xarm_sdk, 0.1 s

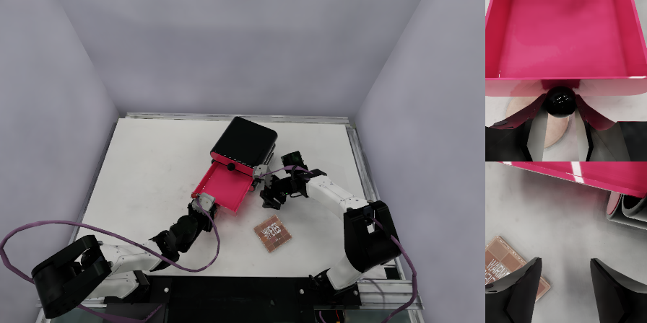R 304 -108 77, 11 68 -72, 98 -21 -5, 49. L 256 87 95, 86 -42 -28, -44 -90 0, 28. Camera -99 0 938, 55 -2 -84, 0 -100 3
right.set_servo_cartesian([303.8, -107.7, 76.7, -176.4, -43.5, 75.5])
right.set_gripper_position(470)
left.set_servo_cartesian([256.4, 86.8, 95.1, -179.8, -73.6, -26.2])
left.set_gripper_position(270)

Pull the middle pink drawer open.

right.set_servo_cartesian([303.8, -107.5, 76.7, -176.4, -43.5, 75.5])
right.set_gripper_position(472)
left.set_servo_cartesian([251.1, 89.2, 93.6, -178.9, -72.9, -27.0])
left.set_gripper_position(497)
